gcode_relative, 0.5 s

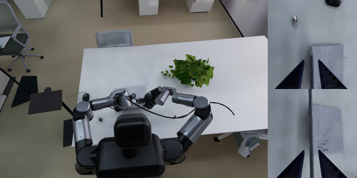R 433 -125 217, 26 47 -84, 96 1 30, 36. L 432 104 214, 27 38 -89, 96 1 29, 36. Camera -122 -30 1334, 53 -2 -85, -9 -100 -3

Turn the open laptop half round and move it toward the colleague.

T1 G91 G1 X-22.2 Y-17.4 Z71.8 A-0.2 B0.0 C-0.1 S72.7
T2 G91 G1 X-22.3 Y18.4 Z70.7 A-0.3 B0.6 C0.3 S72.8
